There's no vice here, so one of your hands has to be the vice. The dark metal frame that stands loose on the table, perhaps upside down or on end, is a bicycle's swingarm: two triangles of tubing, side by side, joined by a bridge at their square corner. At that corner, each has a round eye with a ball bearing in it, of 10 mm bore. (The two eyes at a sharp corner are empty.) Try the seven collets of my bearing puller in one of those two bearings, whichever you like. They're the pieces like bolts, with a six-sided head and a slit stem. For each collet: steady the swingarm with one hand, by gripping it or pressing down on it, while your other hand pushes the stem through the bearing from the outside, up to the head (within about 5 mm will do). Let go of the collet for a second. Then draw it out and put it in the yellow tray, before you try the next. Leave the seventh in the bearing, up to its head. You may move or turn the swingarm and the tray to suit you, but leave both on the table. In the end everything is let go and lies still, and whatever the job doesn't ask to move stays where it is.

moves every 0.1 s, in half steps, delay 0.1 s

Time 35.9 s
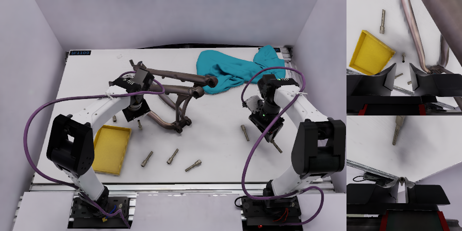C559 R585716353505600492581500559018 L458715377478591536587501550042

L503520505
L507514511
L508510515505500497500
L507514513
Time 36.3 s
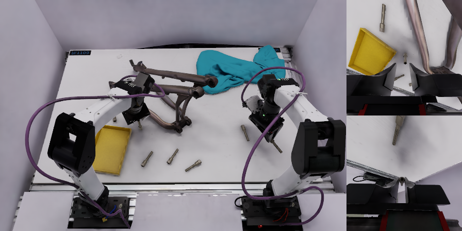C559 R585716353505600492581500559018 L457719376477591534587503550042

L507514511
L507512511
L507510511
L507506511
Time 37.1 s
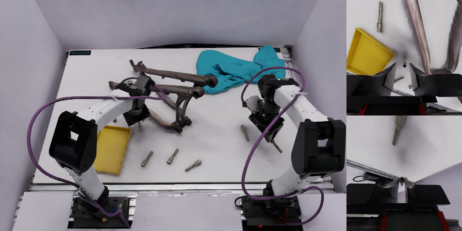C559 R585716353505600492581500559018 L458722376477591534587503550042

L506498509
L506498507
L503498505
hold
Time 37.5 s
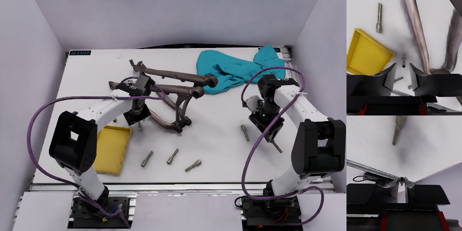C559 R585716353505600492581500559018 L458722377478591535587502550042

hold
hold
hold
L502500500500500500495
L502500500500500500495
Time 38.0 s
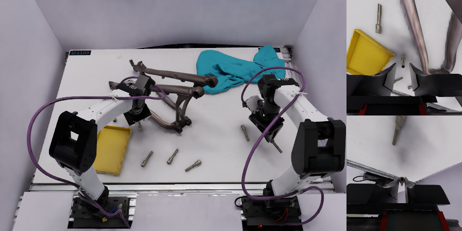C559 R585716353505600492581500559018 L458722377478591535587502550041

L500500500500500500495
L500500500500500500495
L500500500500500500495
L500500500500500500495
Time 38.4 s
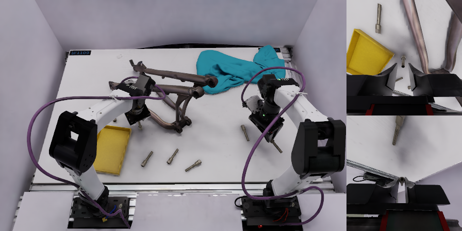C559 R585716353505600492581500558018 L458722377478591535587502550034

L500500500500500500495
L500500500500500500495
L500500500500500500495
L500500500500500500495
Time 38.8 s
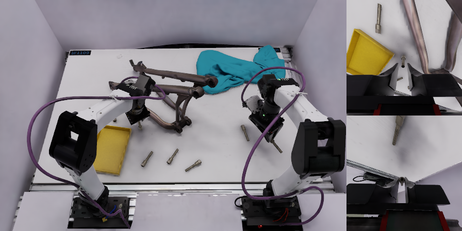C559 R585716353505600492581500558018 L458722377478591535587502550028

L500500500500500500495
L500500500500500500495
L500500500500500500495
L500500500500500500495
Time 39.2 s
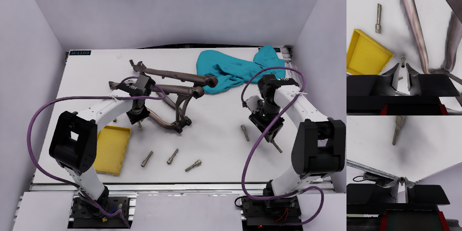C559 R585716353505600492581500558018 L458722377478591535587502550021

L500500500500500500495
L500500500500500500495
L500500500500500500495
L500500500500500500495
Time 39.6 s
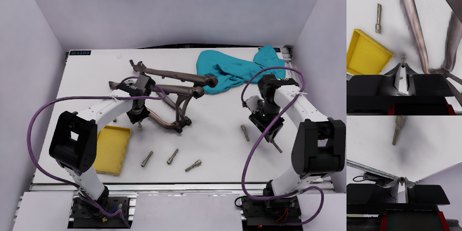C559 R585716353505600492581500558018 L458722377478591535587502550014

L500500500500500500495
L500500500500500500495
L500500500500500500495
L500500500500500500495
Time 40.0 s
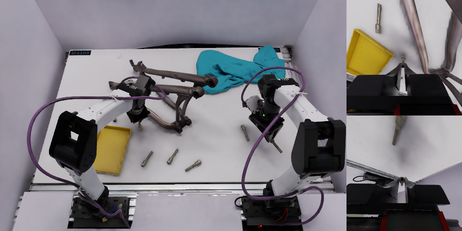C559 R585716353505600492581500558018 L458722377478591535587502550010

L500500500500500500495
L500490500500500500508
L500482500
L501468496
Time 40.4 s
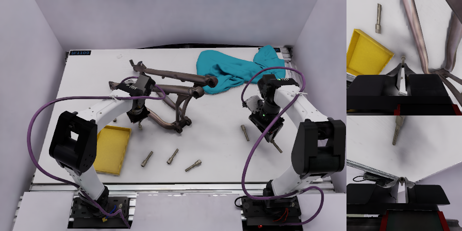C559 R585716353505600492581500558018 L458722377478591535587502550010

L502454491
L509440469501506498500
L516430448503510497500
L522428426505514495500
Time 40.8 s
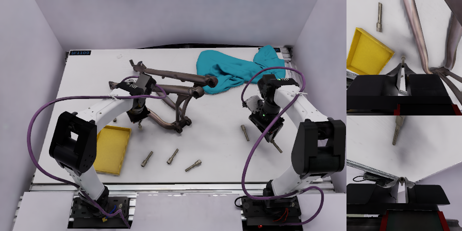C559 R585716353505600492581500558018 L459719375478591535587503549010

L525434411505514495500
L521450404500514498500
L523462403496514499500
L526468407496516501500
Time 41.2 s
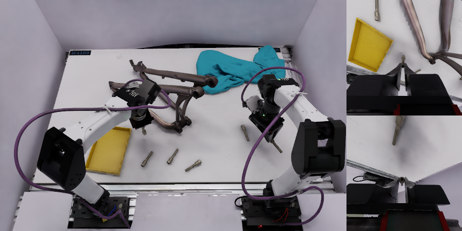C559 R585716353505600492581500558018 L465710364484590539591499540010

L526468407496516501500
L514472426496512501500
L512480427499512502500
L511492423499512502500
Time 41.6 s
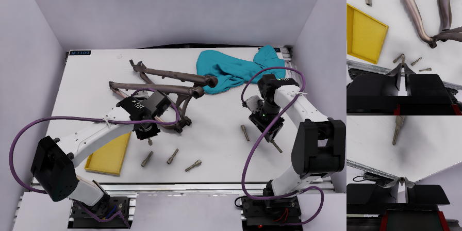C559 R585716353505600492581500558018 L472707352489591540595499530010

L518498411499516502500
L512496427500512502500
L508504434500510502500
L504514435503510503500
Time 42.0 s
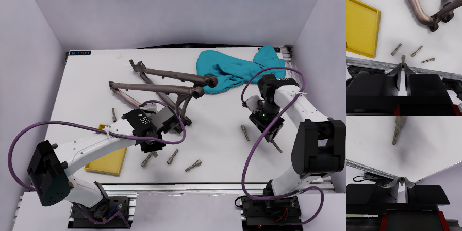C559 R585716353505600492581500558018 L477708340493592540598499520010

L508524426503512503500
L507514445504510501500
L508522457504506499500
L507534461506506499500
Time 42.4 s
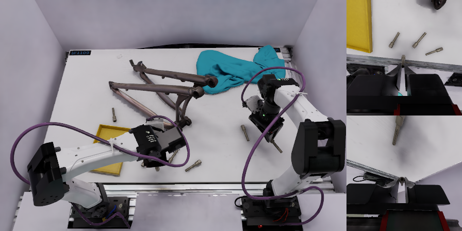C559 R585716353505600492581500558018 L480713329494592539599502511010

L503530470506504499500
L507532480505504497500
L508528498507498494500
L503522514492498494500
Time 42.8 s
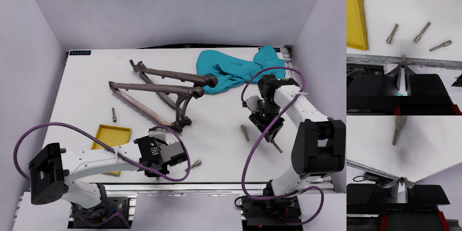C559 R585716353505600492581500558018 L480719323494592539600504507010

L501514520478498495500
L503506528463500493500
L503502526451502494500
L505502519444508492500
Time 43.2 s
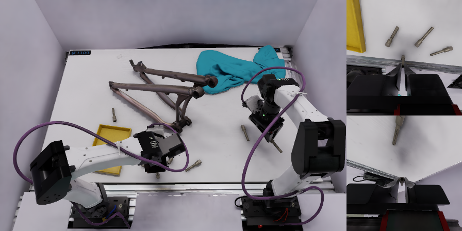C559 R585716353505600492581500558018 L479722327494595531599502512010

L505504513440512493500
L504506507444512492500
L503506505450512490500
L501508506469512491500
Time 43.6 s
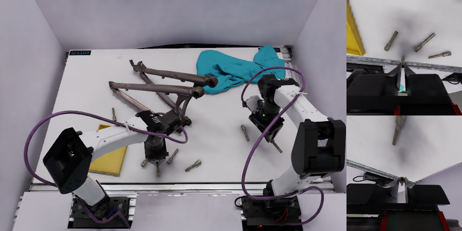C559 R585716353505600492581500558018 L480724333496600507599503513010

L502508508484510494500
L501510512503510495500
L501514518514508498500
L498522523523506500500
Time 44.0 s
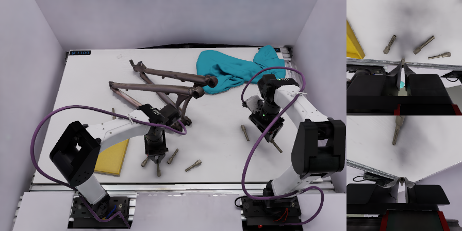C559 R585716353505600492581500558018 L480725335498600501599502510010

L495526528532504502500
L495526528536504503500
L499518527537502501500
L501506527531500498500
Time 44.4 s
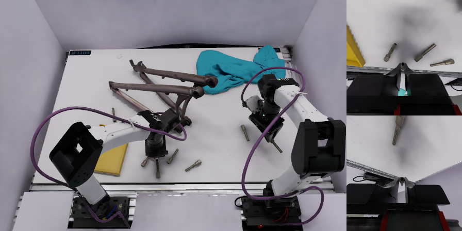C559 R585716353505600492581500558018 L479731338496599512600503508010

L501504527529498499500
L500504525526498497500
L502504522526498497500
L503502520522498496500
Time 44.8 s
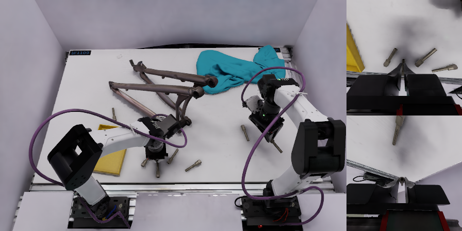C559 R585716353505600492581500558018 L478734339494597522600504508007

L505500519519498495508
L502500516514498497500
L499502513510498498500
L499504513508498500500
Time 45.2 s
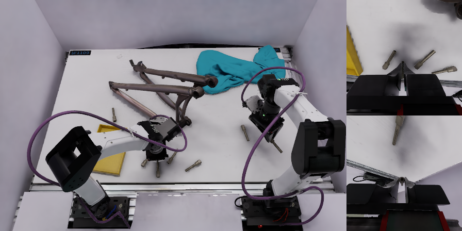C559 R585716353505600492581500558018 L479735341496596528600502508007

L499504511508498500500
L498504509506498500500
L496504507506498500500
L496504507
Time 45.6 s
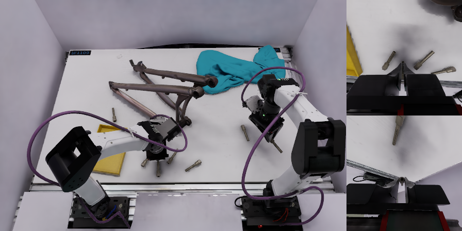C559 R585716353505600492581500558018 L479735341496595530600502508006

L496504507
L496504507
L495504505
L495504505
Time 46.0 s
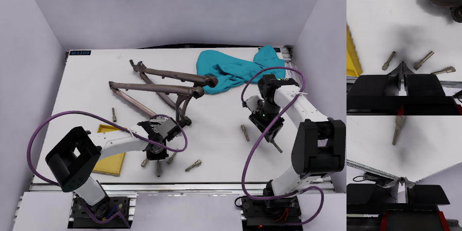C559 R585716353505600492581500558018 L479735341496595530600501508006

L495504503
L495504503
L495504503
L495504503
L495504503
L494504501502500501523
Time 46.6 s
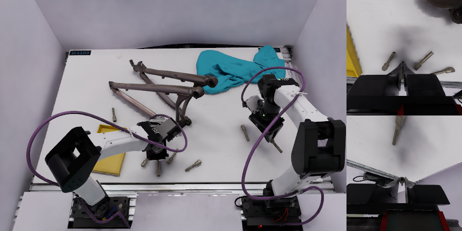C559 R585716353505600492581500558018 L479735342496595531600501508006

L494504501500500502523
L496502501500500502517
L500496502
L502496501
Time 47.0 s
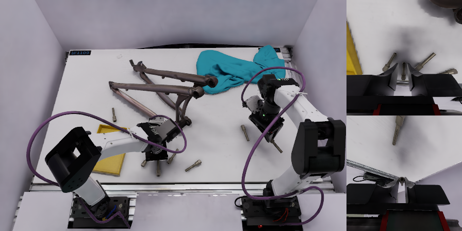C559 R585716353505600492581500558017 L478736342495595532600502509029

L502496500
L502496500
L504490499
L502484500
L502472500
L502462501
L500452498498502499513
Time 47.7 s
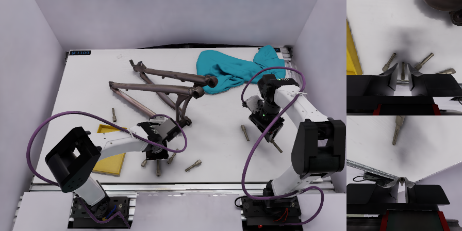C559 R585716353505600492581500558017 L479735343496594532600502509029

L499448496498502499513
L490442492492512502510
L484438487486522503500
L475450482481534505500
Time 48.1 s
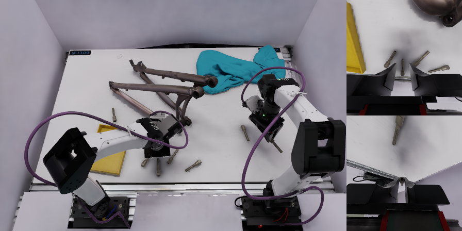C559 R585716353505600492581500558017 L479729343495595532600503507041

L465464476475540506500
L459478469470546505500
L458482465468550504500
L463486468467552500500
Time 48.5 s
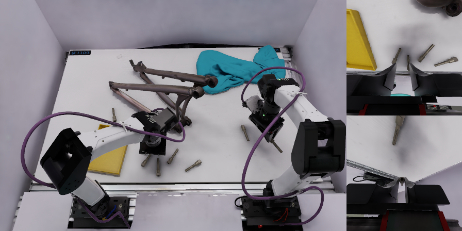C559 R585716353505600492581500558017 L475726342495597524599507492042

L465488470468552498500
L479488474476542496500
L484494477478540495500
L486498479478540495500
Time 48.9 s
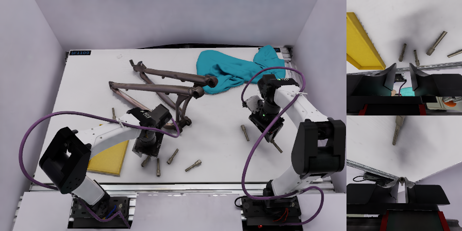C559 R585716353505600492581500558017 L469726340496599513596508472042

L487500481478536495500
L487506483481530497500
L491512482481524497500
L494514483483520498500
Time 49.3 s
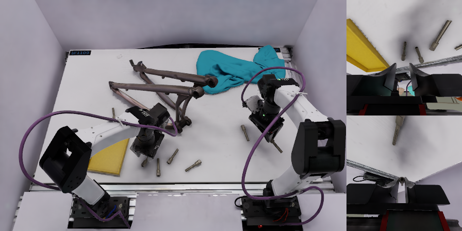C559 R585716353505600492581500558017 L468726339498600508591506458042

L494518483483518498500
L496514484485514498500
L498510484488510495500
L498506486490506494500
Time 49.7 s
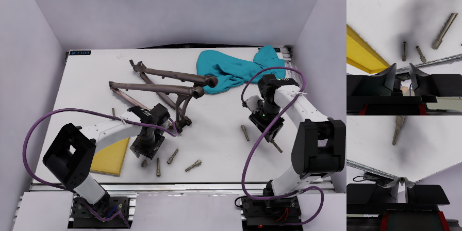C559 R585716353505600492581500558017 L467728339497600504587505452042

L500504485490504494500
L500504485491504496500
L500504485493504496500
L499504488493502496500
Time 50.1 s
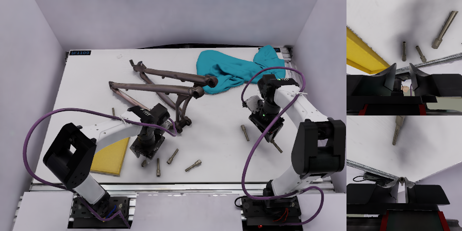C559 R585716353505600492581500558017 L467728338498600503587504450042

L498504490495502497500
L501500496
hold
hold
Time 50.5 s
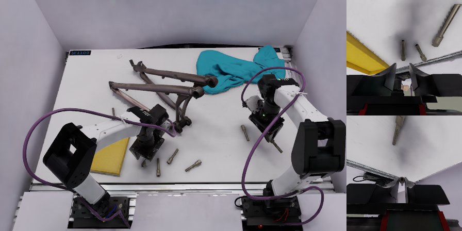C559 R585716353505600492581500558017 L466729337499600500586501449042

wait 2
L500512502
L500522500
L500530500
L500524502
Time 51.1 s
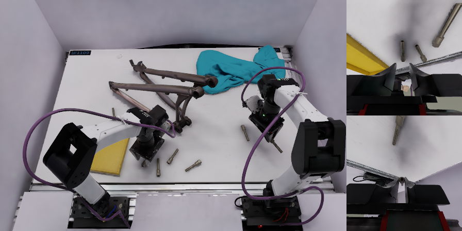C559 R585716353505600492581500558017 L466731337499600500586501449042

L503524505
L503524505
L503526503
L500526502
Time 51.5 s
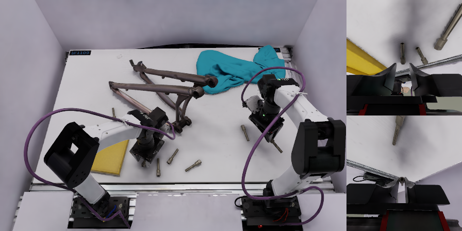C559 R585716353505600492581500558017 L466733337500600501586501449042

L500524502
L500524502
L500518502
L500514502
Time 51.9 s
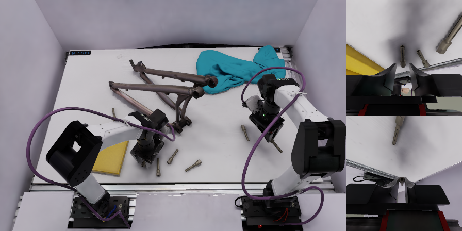C559 R585716353505600492581500558017 L466736336499600500586501449042

L500510502
L500508500
L498508500
L498508499
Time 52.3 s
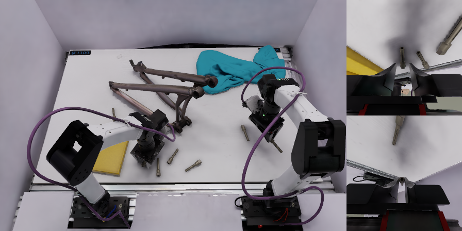C559 R585716353505600492581500558017 L466737337500600501586501449042

L498506499
hold
hold
hold
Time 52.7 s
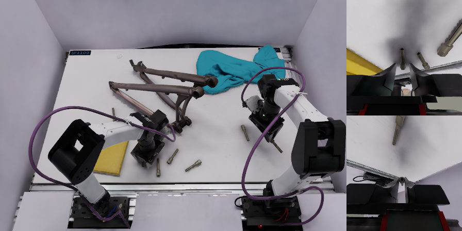C559 R585716353505600492581500558017 L466737337499600500586501449042

hold
hold
L500500500500500500460
L500500500500500500460
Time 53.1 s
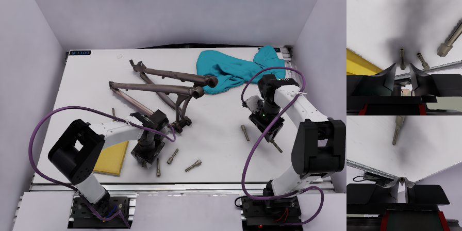C559 R585716353505600492581500558017 L466737337500600501586501449035

L500500500500500500471
L500500500500500500484
L500500500500500500484
L500500500500500500484
L500490500
L500482500
L500468500
L501454498
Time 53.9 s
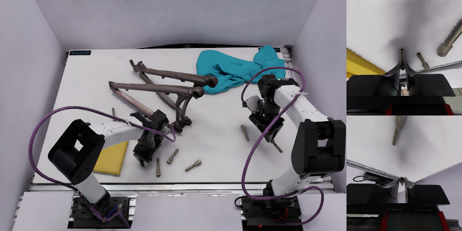C559 R585716353505600492581500558017 L466737337500600500586501449017

L508430492504506501490
L516410490511512501490
L545400482517520502490
L568400474520524505490
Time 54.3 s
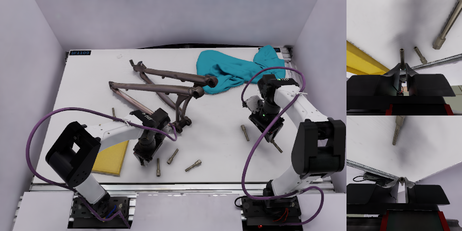C559 R585716353505600492581500558017 L468731336499600501584502446017

L581424479518518508490
L581448487515510511490
L576470499514502513490
L545486505509496512490
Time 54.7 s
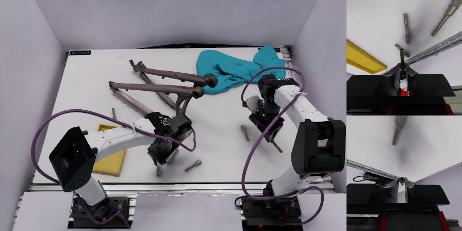C559 R585716353505600492581500558017 L483721332500600510574507433017

L547492513511494510490
L554496519512494507490
L577502526515498509490
L561500520512498505490
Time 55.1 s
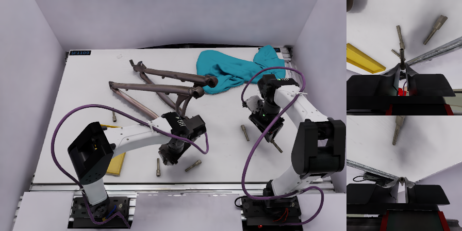C559 R585716353505600492581500558017 L492722334495599513574513433017

L552510526502500501490
L545512532495500497490
L553516538493502496490
L538512529493502496490
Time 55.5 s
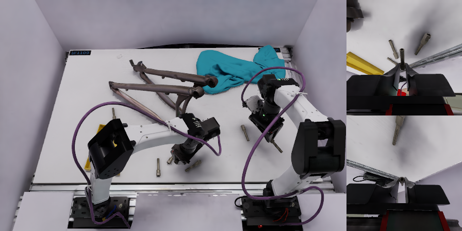C559 R585716353505600492581500558017 L501726336493599513572514432017

L526514522490504492490
L523510517487506489490
L526512520486506487490
L528514522486506487490
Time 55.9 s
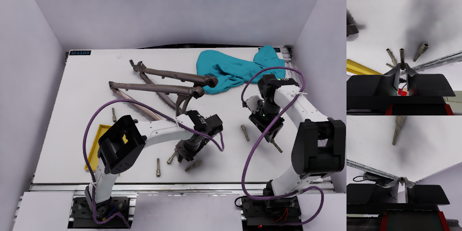C559 R585716353505600492581500558017 L503731339493599508571510430017

L525508518489506488490
L524504514493504487490
L521502511495502489490
L519504510498502490490
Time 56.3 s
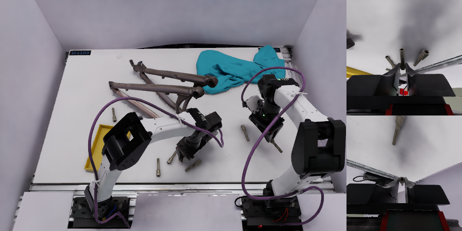C559 R585716353505600492581500558017 L505735340495600502569505428017

L515508511498500490490
L513506509498500492490
L508502508499500494490
L506500507
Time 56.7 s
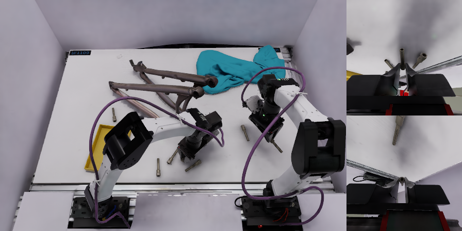C559 R585716353505600492581500558017 L506736341498600502569503427017

L503498503
L503498503
L503496503
L503496503
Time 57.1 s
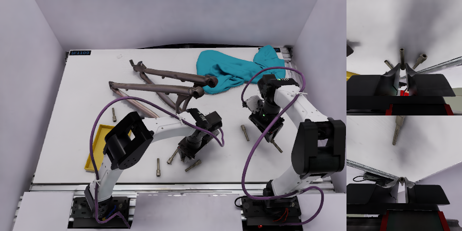C559 R585716353505600492581500558017 L506737341498600501568502427017

L503496503
L503496503
L505496503
L505496503
